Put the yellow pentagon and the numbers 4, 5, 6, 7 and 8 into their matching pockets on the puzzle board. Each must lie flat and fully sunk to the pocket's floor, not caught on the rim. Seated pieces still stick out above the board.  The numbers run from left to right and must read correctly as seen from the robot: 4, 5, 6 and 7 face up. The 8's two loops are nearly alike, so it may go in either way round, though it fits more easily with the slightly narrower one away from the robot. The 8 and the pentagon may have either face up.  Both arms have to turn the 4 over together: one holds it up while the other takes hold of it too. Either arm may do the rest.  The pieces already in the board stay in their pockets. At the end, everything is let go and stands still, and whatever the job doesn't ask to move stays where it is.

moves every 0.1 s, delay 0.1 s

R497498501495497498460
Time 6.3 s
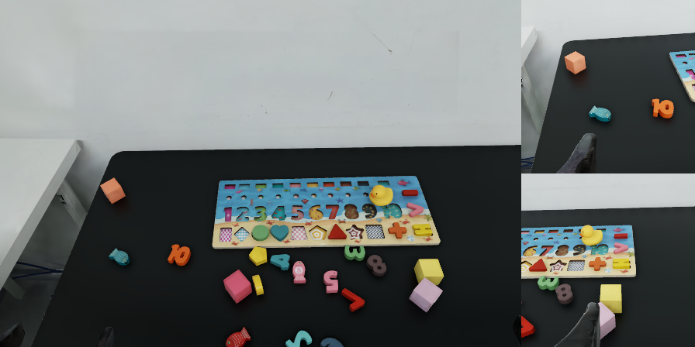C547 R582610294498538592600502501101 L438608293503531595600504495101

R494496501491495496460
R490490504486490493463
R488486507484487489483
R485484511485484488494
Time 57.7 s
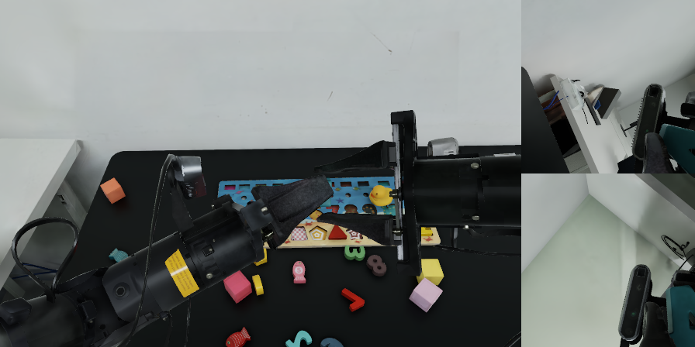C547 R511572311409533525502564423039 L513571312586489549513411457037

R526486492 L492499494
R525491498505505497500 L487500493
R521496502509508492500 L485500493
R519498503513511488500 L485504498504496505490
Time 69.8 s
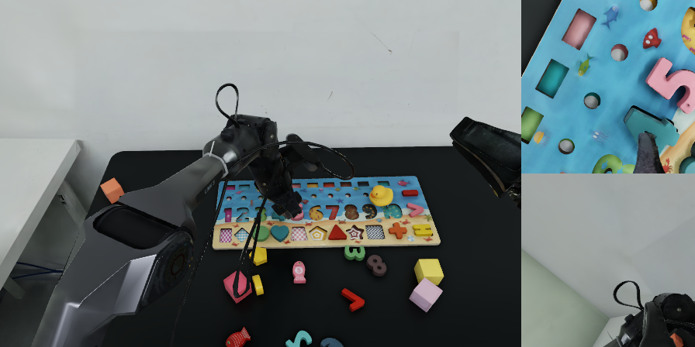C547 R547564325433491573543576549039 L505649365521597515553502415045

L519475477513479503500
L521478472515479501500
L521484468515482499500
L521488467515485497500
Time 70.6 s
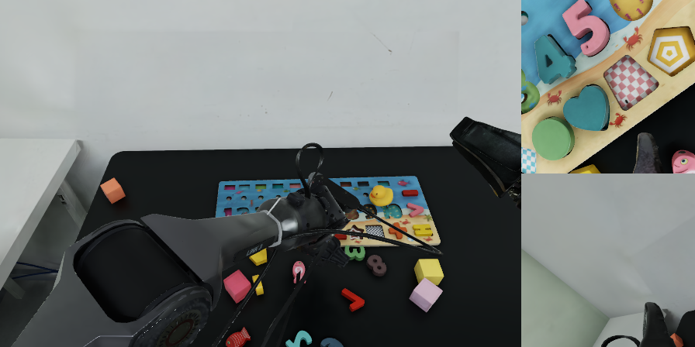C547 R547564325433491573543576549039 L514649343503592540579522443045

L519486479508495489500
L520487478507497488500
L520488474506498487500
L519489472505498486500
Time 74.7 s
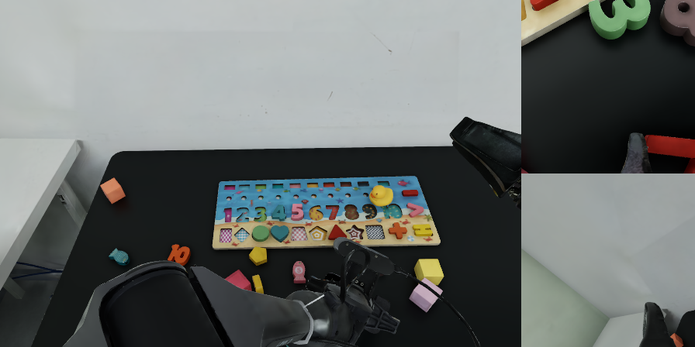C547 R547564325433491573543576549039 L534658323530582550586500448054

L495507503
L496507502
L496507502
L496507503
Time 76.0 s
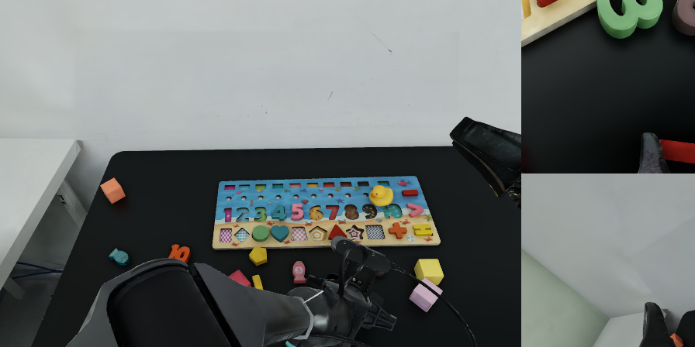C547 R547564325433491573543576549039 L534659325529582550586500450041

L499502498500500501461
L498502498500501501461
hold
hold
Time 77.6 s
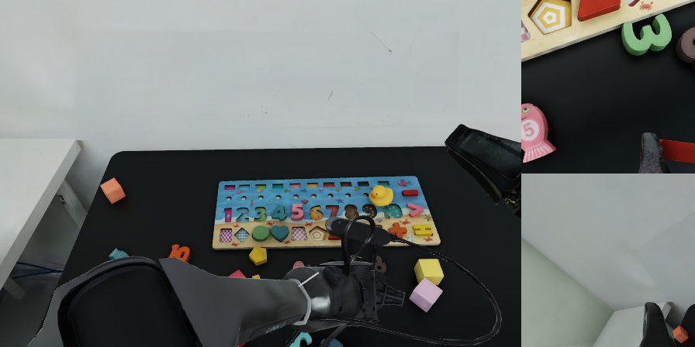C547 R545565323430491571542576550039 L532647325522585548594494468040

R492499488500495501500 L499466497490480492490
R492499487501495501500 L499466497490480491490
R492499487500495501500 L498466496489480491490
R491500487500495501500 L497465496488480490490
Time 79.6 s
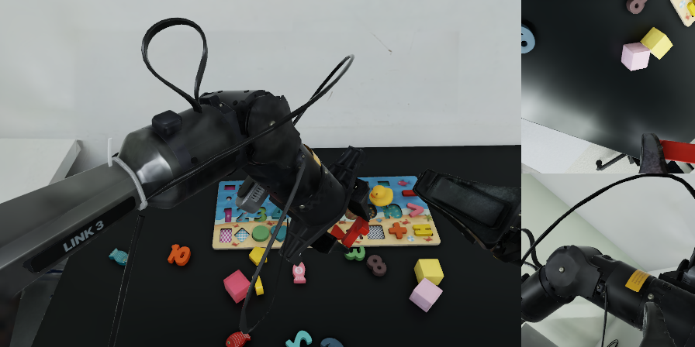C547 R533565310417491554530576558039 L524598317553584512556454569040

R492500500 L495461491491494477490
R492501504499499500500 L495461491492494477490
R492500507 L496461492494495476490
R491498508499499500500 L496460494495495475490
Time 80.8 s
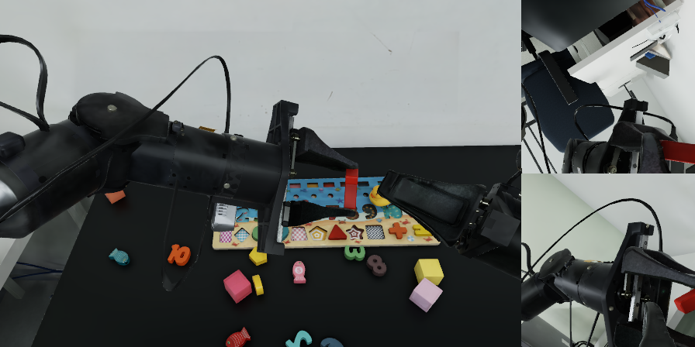C547 R525566310414493550528577558039 L521573313590541512512449585040

R498497503 L499483499501499491490
R496496503501500501500 L500486500502500494490
R494495504 L500489499502500496490
R494495504501500501500 L500491498502501497490
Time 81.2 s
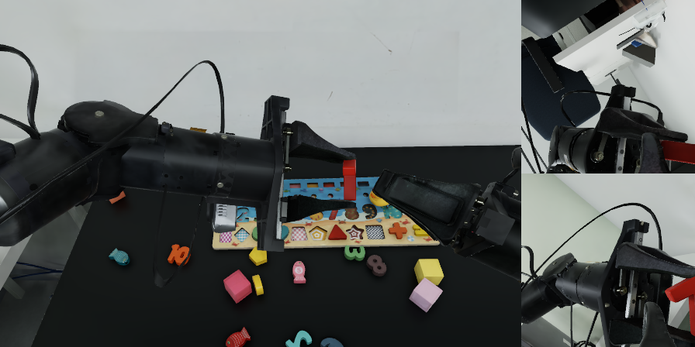C547 R524566311413492549527576559039 L520570313593535514507449586040

R497496504 L500491498502501498490
R499497503 L500491499502501498490
R500497503 L500492498
R500497503 L501493499
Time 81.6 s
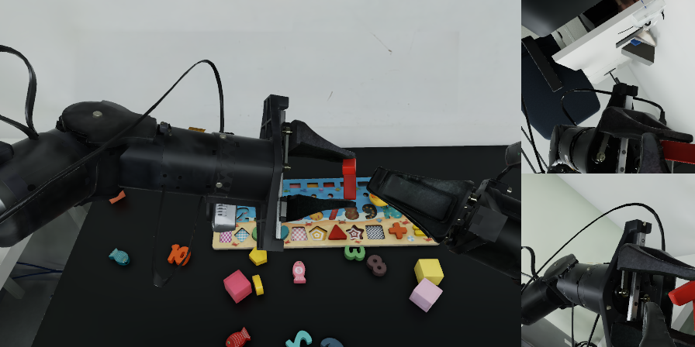C547 R523565311413492549526576559039 L520569313593534514506448585040

R500497503 L501495499
R500498502 L501497500
hold
hold
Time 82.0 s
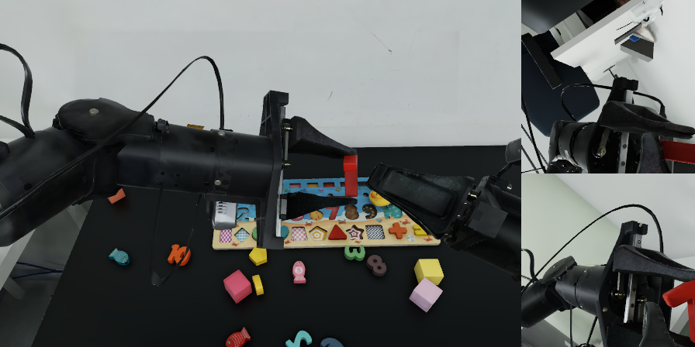C547 R523565311413491549526576559039 L520568313593533514506447585040

hold
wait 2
R496502503
R493503505500501499500
R493502505
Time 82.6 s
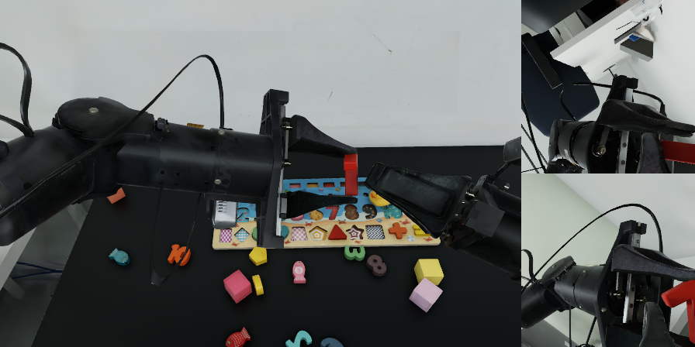C547 R522565312413492549526576559039 L520568313593533514506447585040

R494500505
R494498504
R494498503
R495498503
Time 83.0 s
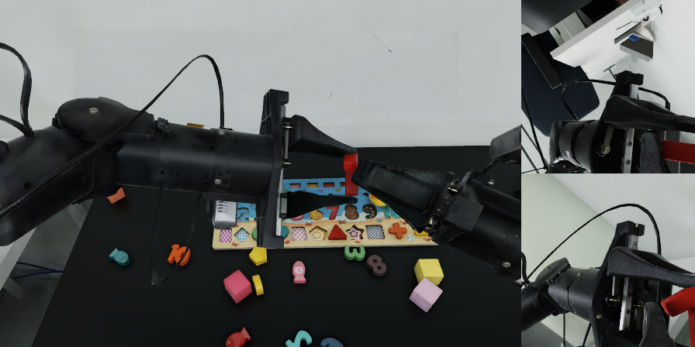C547 R520565313414492550527576559039 L520568313593533514506447585040

R496498502501500500500
R496497502
R497498501
hold
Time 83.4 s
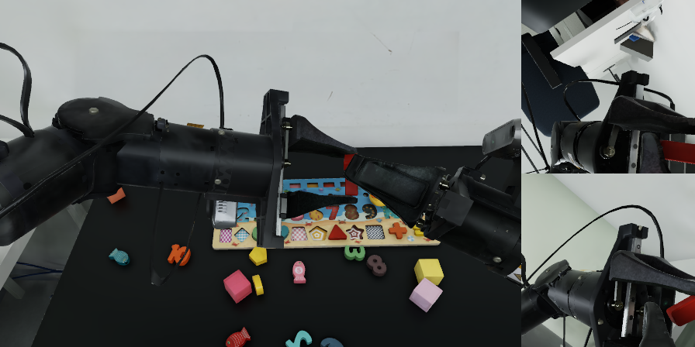C547 R518564314414492550528575560039 L520568313593533514506447585040

hold
hold
hold
R500500500500500501461
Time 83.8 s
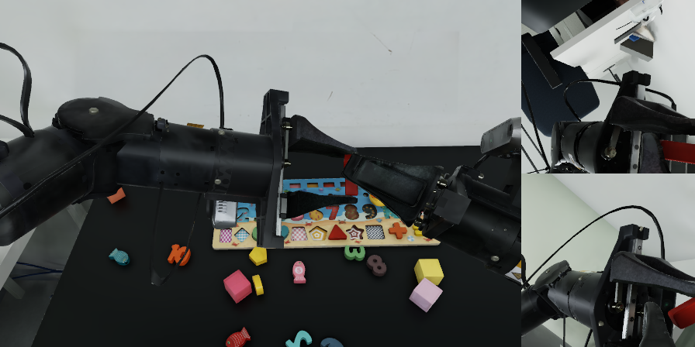C547 R518564314414492550528575560039 L520568313593533514506447585040

R500500500500500501461
R500500499500500500475
R500500499500500500476
R500500499500500500476
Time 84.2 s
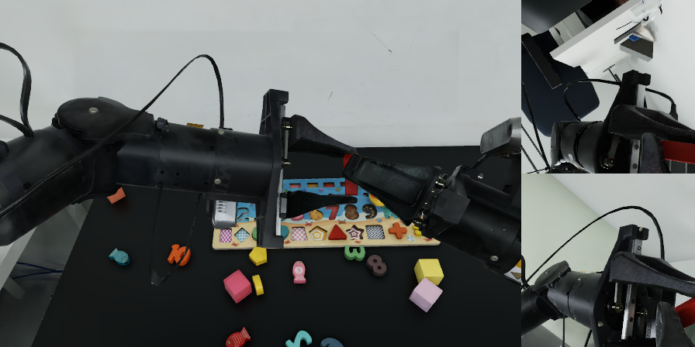C547 R518564314414492550528575560025 L520568313593533514506447585040

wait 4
L500500500500500500514
L499500500500500500513
L499500500500500500511
hold
hold
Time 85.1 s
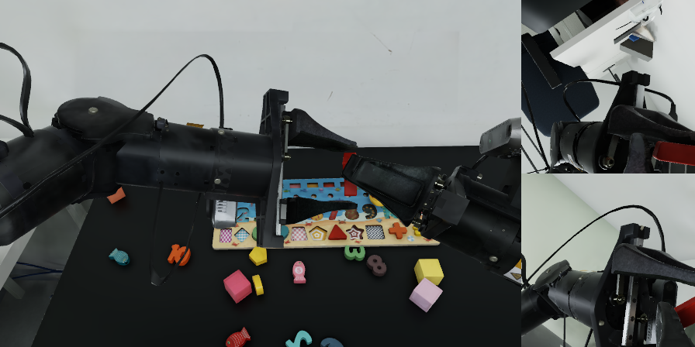C547 R518564314414492550528575560025 L520568313593533514506447585052

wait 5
L494496496
L487492493500501499500
R504499497501500501490 L479490493
R508497494 L475492494
R512499492 L477500498504501504500
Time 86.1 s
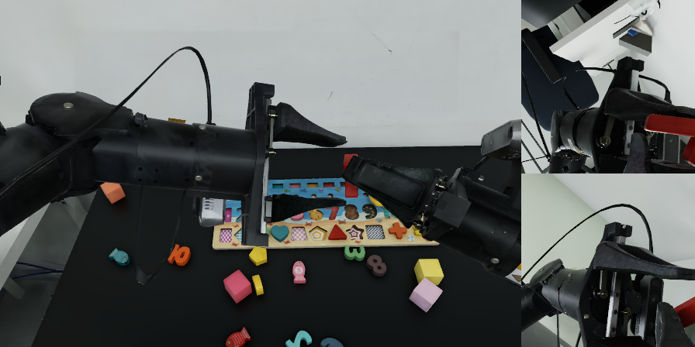C547 R518564314414492550528575560025 L516564312594531513506446584052

R514500492 L481507501509501508500
R515511498498505495490 L484514502515503512500
R515520505495509490490 L484516503518505513500
R515530515491513485490 L485518503520507514500
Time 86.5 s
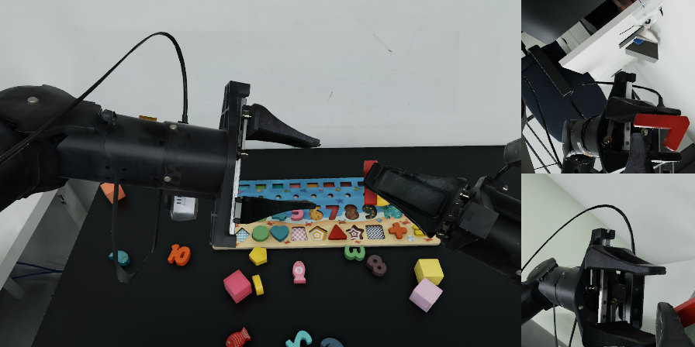C547 R523565312416493553531575558025 L510566312592537515512439578052

R514537521488514483490 L486518504520508514500
R511540524487513483490 L487519504521509514500
R508538526487512484490 L487520505521509514500
R504523520491508489490 L491514504514507510500
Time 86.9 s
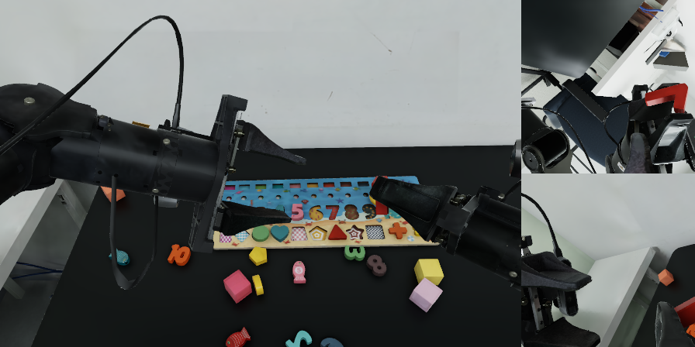C547 R528578318426516565552574542025 L506572312587547515528427562052

R502523522491508490490 L492516505513506510500
R501527525490507489490 L492519507514507510500
R500523522492506490490 L493517507512506509500
R501526524491506489490 L493521507512507509500
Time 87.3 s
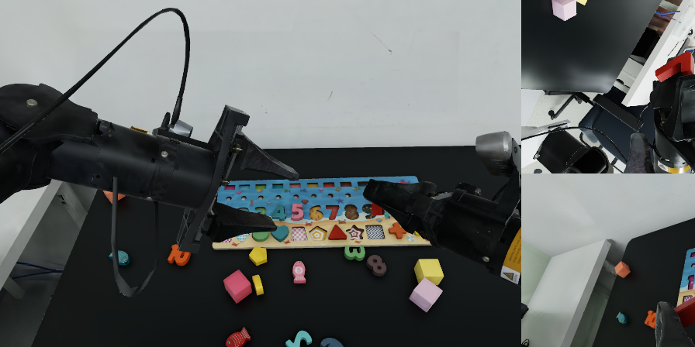C547 R530587325435532569564571528025 L503576312583553515541422547052

R500528526490507488490 L492525508512507510500
R500525524492506489490 L493523508511506509500
R498522526492506490490 L492527510512508511500
R496518529493506490490 L492530511514509512500
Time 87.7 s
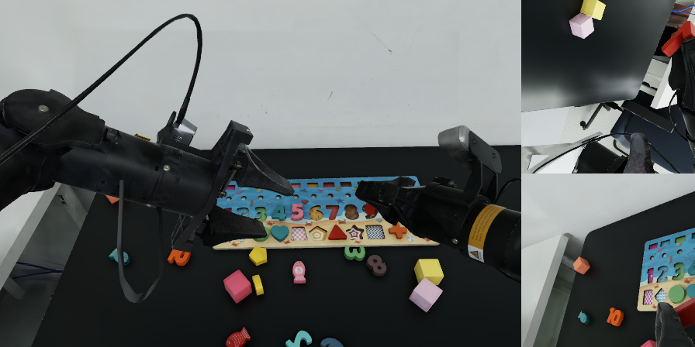C547 R530596331445547569574565515025 L501581313580558514552421533052

R495523532492507488490 L492533511515511513500
R497529533490507487490 L492533510515511512500
R498527527491506488490 L493528509512509510500
R499529527492506489490 L495527508511509510500
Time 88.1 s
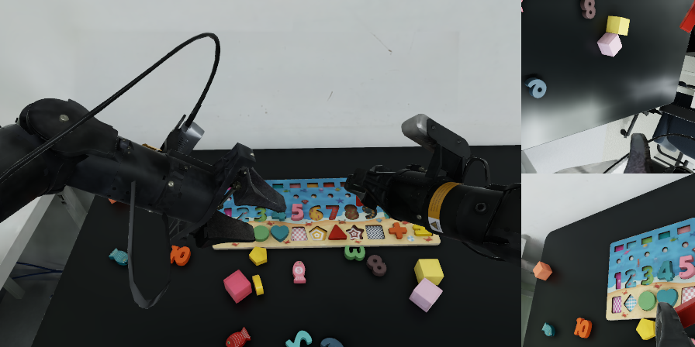C547 R530604341457560567582557503025 L499589315575565514563424515052

R498530528492506488490 L495527508511510510500
R498528527492506489490 L496526507510509509500
R498529527492506489490 L496528507510510509500
R498531528492506488490 L496529507511511510500
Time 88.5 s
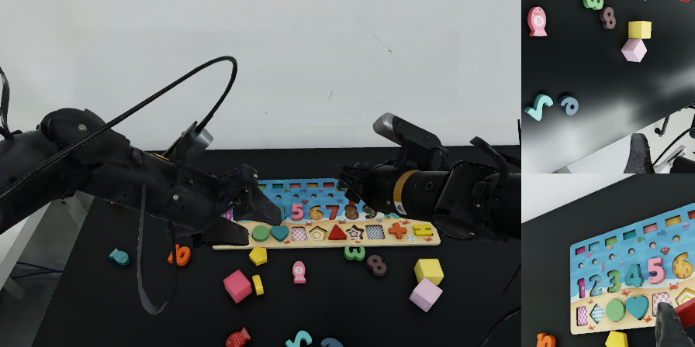C547 R530613349469571564588546492025 L497596317570570514570429499052

R498530527492506489490 L496528507510510510500
R499532527492507488490 L496528506510511510500
R499533527492507488490 L495528507510511509500
R498533526492507489490 L496527506510511509500
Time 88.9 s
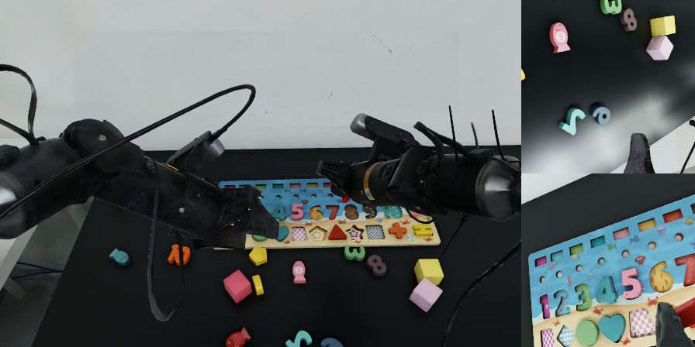C547 R529623357483579559592534481025 L496603318566574513575436483052

R499534526492508489490 L496528506510512509500
R499536526491508488490 L496529506510512509500
R500534523492508489490 L496528506509512509500
R501536520491508488490 L496528506509512509500
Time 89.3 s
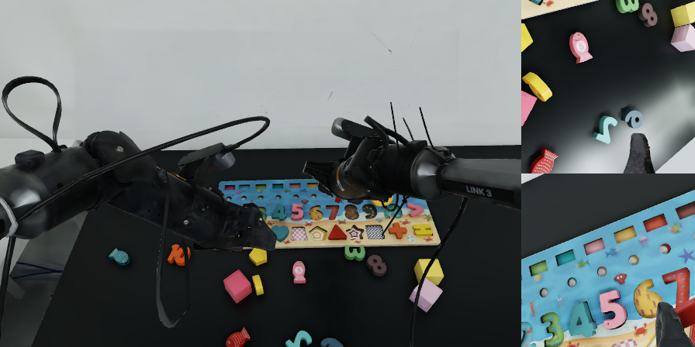C547 R529635366498585552593520470025 L494610320561578512577445467052

R503539517491509488490 L496528506509513509500
R503539515490509488490 L496527506509512509500
R503541510491509490490 L495531506510515510500
R503542507493508491490 L494534507511517511500
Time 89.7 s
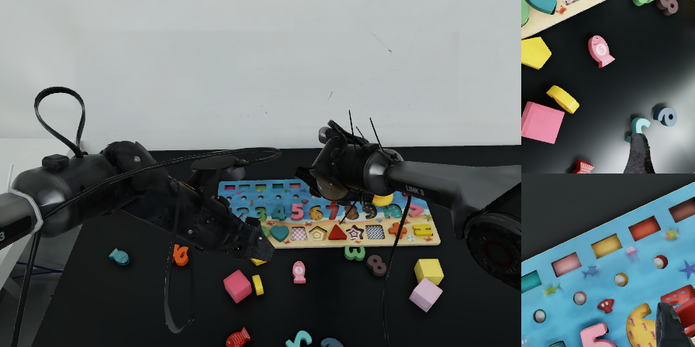C547 R530647371513589543591506459025 L493617322557582512575455452052

R502529503496505494490 L494536507512519512500
R502515501498503497490 L493537507512520512500
R501503502 L494536507512521512500
R500499503 L493536507511521511500
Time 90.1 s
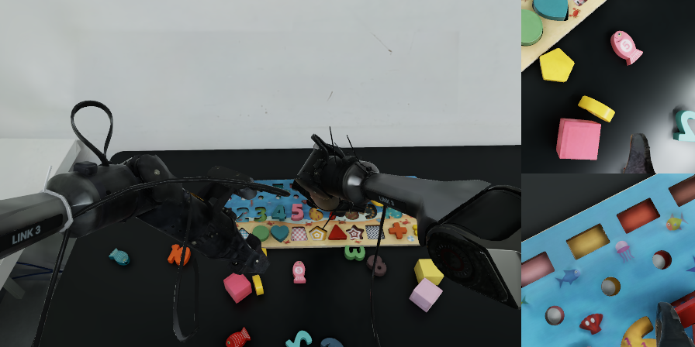C547 R530656372521591537589498455025 L491627324550586510567469433052

R501499503 L493535507511521511500
R501500502 L493533507510521511500
L496523505508515508500
L496520504507514507500
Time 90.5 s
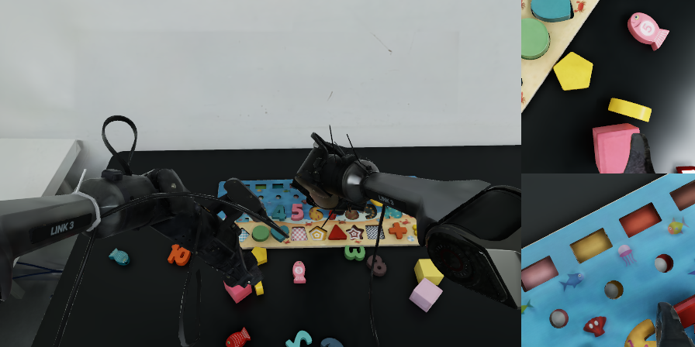C547 R530656372521590537589499454025 L489637325543590509553483417052

L497518505507513506500
L497519505507513506500
L497515505505510505500
L498513505505509505500
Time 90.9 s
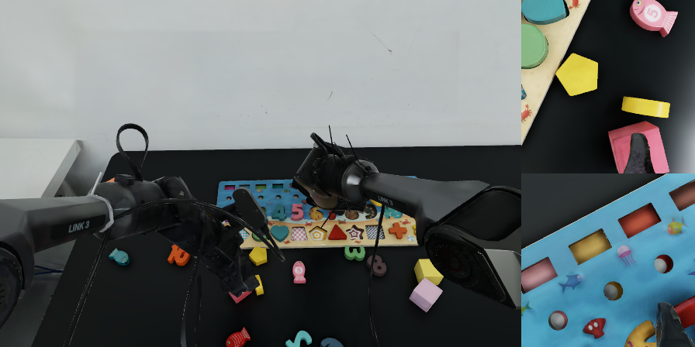C547 R530656372521590537589498454025 L488641326540591508541490410052

L498512504505508505500
L498512505505509505500
L498512505505509505500
L498512505505510504500
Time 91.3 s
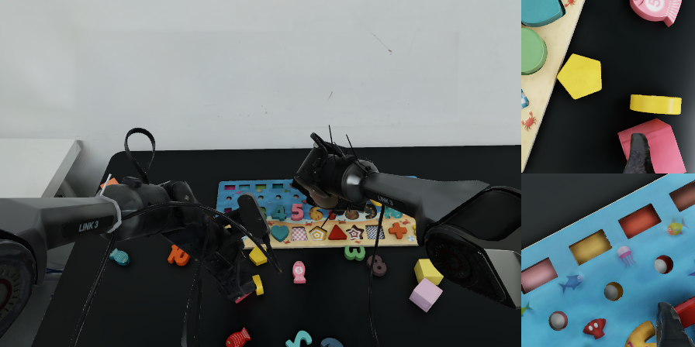C547 R530656372521590537589498454025 L487644326537593508534495406052

L499509504504508503500
L499507504503505502500
L500504504502502502500
L500504504
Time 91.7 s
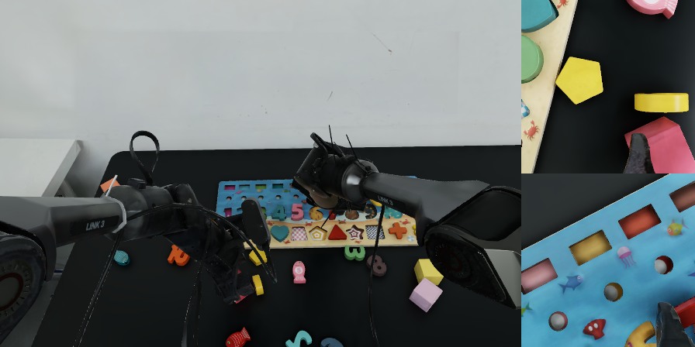C547 R530656372521590537589498454025 L487646327535593507527497404052

L500503503
L500504502
L500503502
L500502501
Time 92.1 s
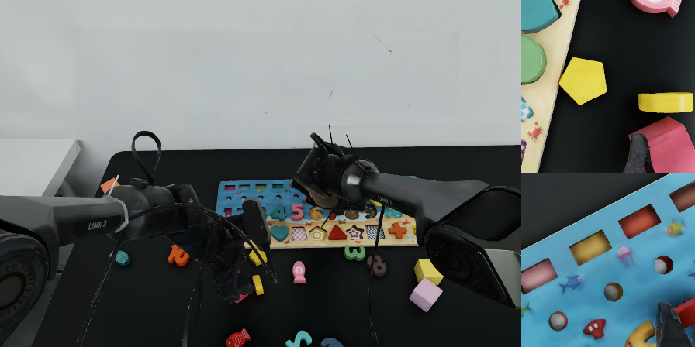C547 R530656372521590537589498454025 L486647327534594508526499403052

hold
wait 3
R501502498
R501503497499500499490
R501505497
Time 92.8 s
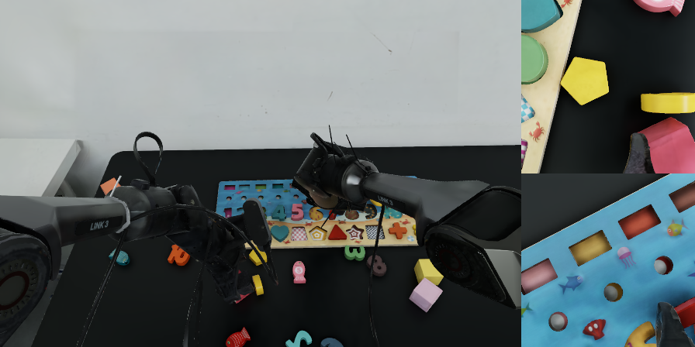C547 R530656372521590537589498454025 L486647327534594508526499403052

R501506497
R501506497498500499490
R501506497
R501504497
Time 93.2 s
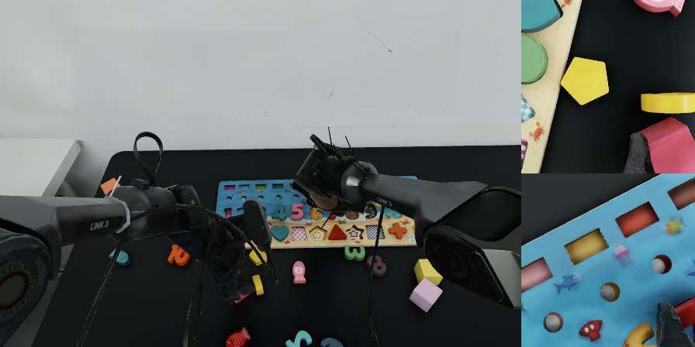C547 R531657372522590537589497454025 L486647327534594508526499403052

R500502498
R500501498
R500502498
R500502498
R500502498
R500501498
R500501498
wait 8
R499501500
R499502500
R499502500
R499503500
R499505500
R499506500
R499506501
R499506500
R499506500
R499506500
R499506500
R499506500
R500505500
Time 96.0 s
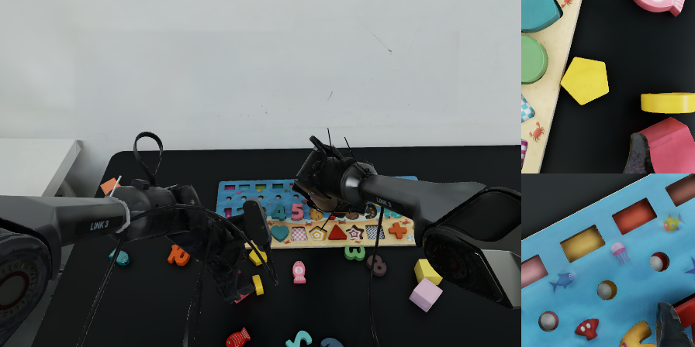C547 R531657372522590536589497454025 L486647327534594508526499403052

R500505500
hold
hold
hold
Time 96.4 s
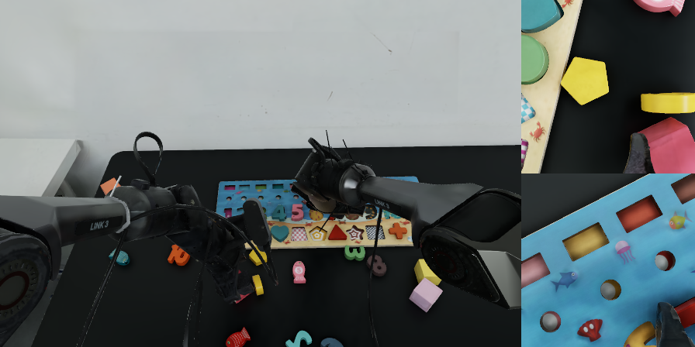C547 R530658372522591536589497454025 L486647327534594508526499403052

hold
R501501500500500501514
R501501500500500501510
R501501499500500500508
hold
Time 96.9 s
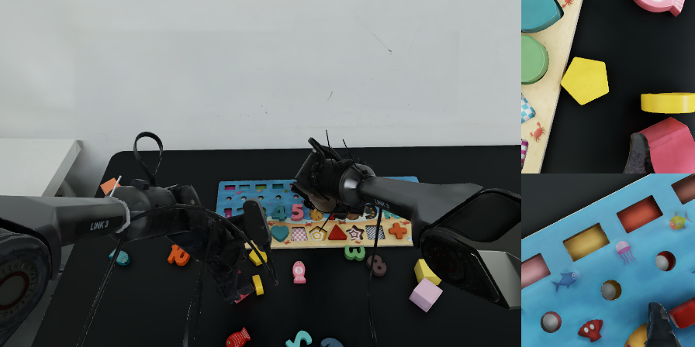C547 R530658372522590536589497454035 L486647327534594508526499403052

R501502499
hold
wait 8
R501499499 L505514502498499500500
R501497500 L509528504497498500500
